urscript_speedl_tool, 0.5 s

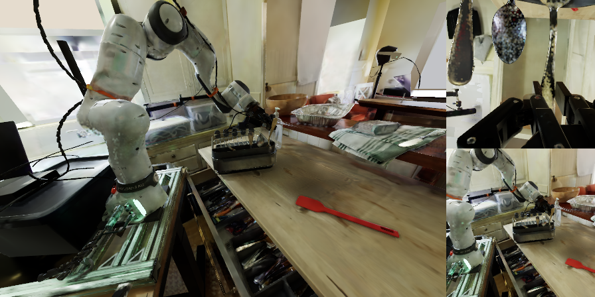R 184 203 588, 27 29 -92, 95 8 30, 18. Camera 451, -5 43 90, 99 11 0

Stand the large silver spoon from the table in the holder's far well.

speedl(in_tool([0.040, 0.003, 0.013, -0.01, 0.01, -0.01]), a=5)
rq_move(245)
